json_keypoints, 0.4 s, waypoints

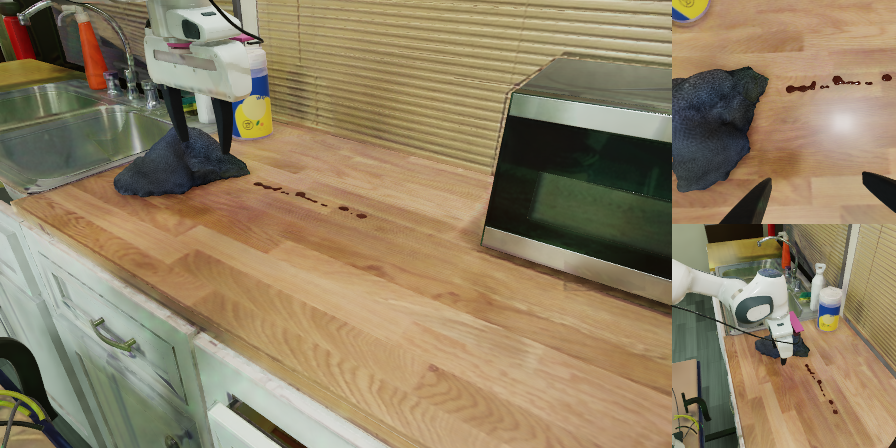R 475 134 134, 4 0 -100, -2 -100 0, 90. Camera 33 -436 387, 71 49 -51, 57 -82 1
{"arm": {"points": [469.7, 134.4, 253.7, 475.9, 189.4, 133.8, 473.5, 79.0, 133.9]}}

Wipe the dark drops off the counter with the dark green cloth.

{"arm": {"points": [545.2, 300.1, 257.0, 549.3, 355.4, 137.1, 540.4, 245.4, 136.8]}}
